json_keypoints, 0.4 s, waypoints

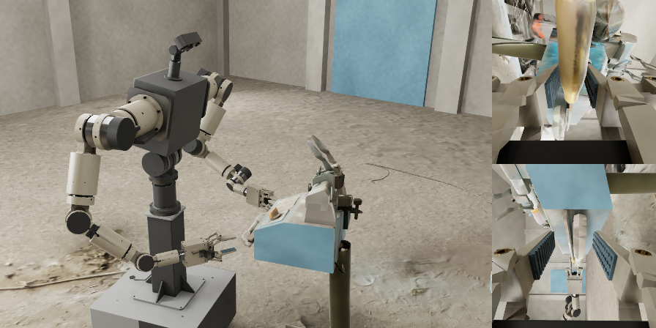R 387 -285 765, 70 71 0, 0 0 -100, 44. L 441 84 767, 87 -49 5, 0 11 99, 26. Camera 983 -1730 1634, -33 88 -34, 94 35 0
{"right": {"points": [302.7, -370.5, 764.9, 386.7, -284.9, 797.2, 386.8, -284.7, 733.4]}, "left": {"points": [337.0, 143.2, 760.5, 441.4, 86.9, 789.6, 441.4, 82.0, 743.8]}}

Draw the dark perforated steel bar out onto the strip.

{"right": {"points": [302.8, -370.6, 765.0, 386.7, -284.9, 796.4, 386.8, -284.8, 734.1]}, "left": {"points": [337.2, 144.0, 753.7, 441.5, 87.5, 774.4, 441.5, 83.8, 754.7]}}
